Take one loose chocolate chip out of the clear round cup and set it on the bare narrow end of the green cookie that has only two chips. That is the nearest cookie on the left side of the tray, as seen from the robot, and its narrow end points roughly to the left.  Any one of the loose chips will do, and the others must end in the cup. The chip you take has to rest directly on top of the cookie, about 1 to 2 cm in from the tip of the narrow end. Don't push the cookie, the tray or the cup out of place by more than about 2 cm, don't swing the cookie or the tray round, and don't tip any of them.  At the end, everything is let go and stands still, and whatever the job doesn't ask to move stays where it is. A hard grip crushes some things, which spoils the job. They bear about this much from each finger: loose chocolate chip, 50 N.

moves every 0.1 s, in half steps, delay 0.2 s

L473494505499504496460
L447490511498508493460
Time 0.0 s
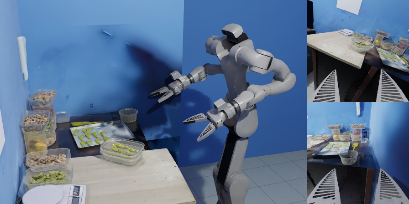C521 R503684747414539467465502594119e662640783 L547685626413537468456468584119e693642695

L430480517495514490461e449612412
L427480521494516487485e420628397
L421474525492518487494
L447478513494512494500
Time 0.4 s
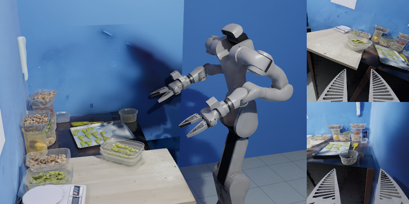C521 R503684747414539467465502594119e662640783 L538685629414543472458472586062e685657686

L448476515496512494500e397570431
L442488526493516491500
L455484512493512491500
L462490506495510485500e418510331
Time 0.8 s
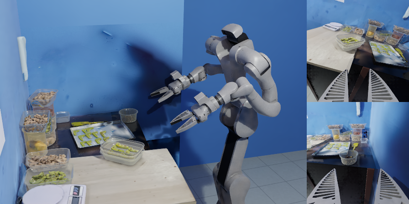C521 R503684747414539467465502594119e662640783 L526682634415548480466477591058e666674670

L452492515493518483500e457408200
L461492507494514481500e483298133
L459502509493514472500e420118089
L464522511494514464500e381108162
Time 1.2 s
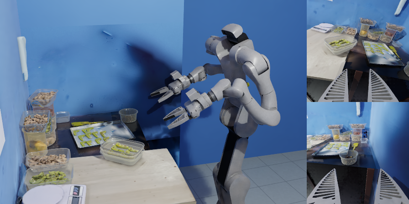C521 R503684747414539467465502594119e662640783 L518678639414549486474480594058e657673644

L457536514491514454500e325104229
L448540503485514448500e290134297
L452536455477504451500e305176362
L444522412470496453500e323220413
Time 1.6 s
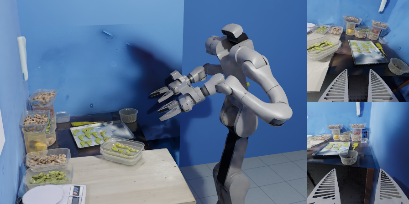C521 R503684747414539467465502594119e662640783 L510675656415553504491479597058e648647606

L432506399469494457500e326240446
L431492397471492462500e339254470
L423480411471496462500e333262491
L414472431471502462500e328276511
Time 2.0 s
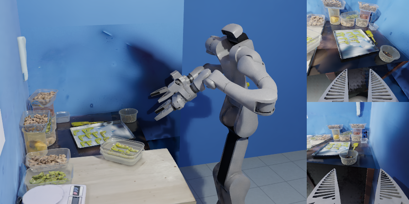C521 R503684747414539467465502594119e662640783 L505680668425565513503485599058e622623592

L413464446470506464500e336294526
L412460473472512466500e333308546
L413456499470518470500e339326565
L413452524473522475500e350348582
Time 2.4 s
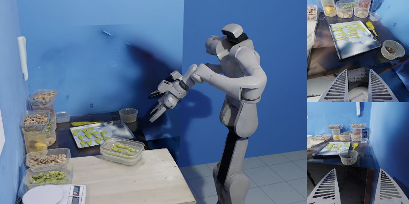C521 R503684747414539467465502594119e662640783 L498683668437577513506488599058e603607592

L432450523483516490500e404390566
L451460542492512497500
L471490558497512490500
L471500570496514488500
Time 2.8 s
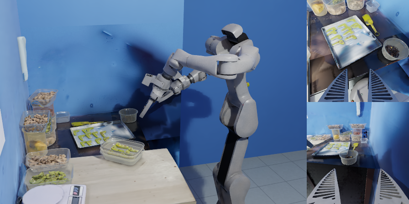C521 R503684747414539467465502594119e662640783 L486678671450586508515499599058e580585603

L482502549496510492500e456456559
L484504552497506497500e465456556
L470490561
L471496575
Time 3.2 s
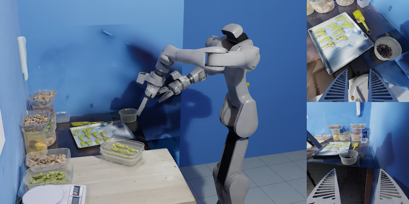C521 R503684747414539467465502594119e662640783 L482679682457590509522500598058e569579614

L485502548
L489506549e479470552
L484506562e476466568
L473494575
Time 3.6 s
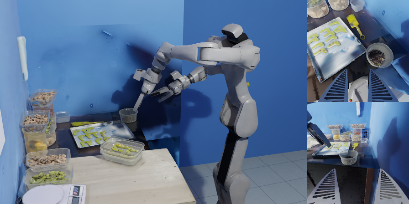C521 R503684747414539467465502594119e662640783 L478680693457590509522501597058e563576625

L484498550
L491506548
L489508554e486478563
L492506557e488474568
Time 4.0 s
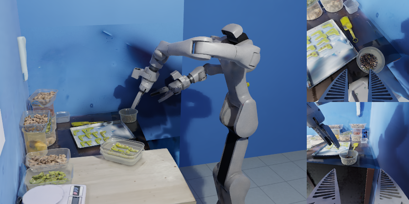C521 R503684747414539467465502594119e662640783 L474680704456589509523501597058e558572636

L486494546
L491498537
L496504528
L498504523e499488533
